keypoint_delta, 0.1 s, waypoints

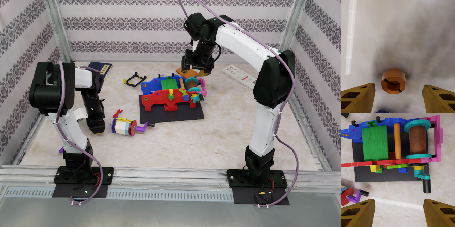R 84 580 839, -20 91 35, 98 20 5, 49. L -292 795 762, 1 100 2, -25 -2 97, 47. Camera 820, 0 69 73, 100 0 0

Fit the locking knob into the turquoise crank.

R500500501495499498503502498 L501510495498500503499500494
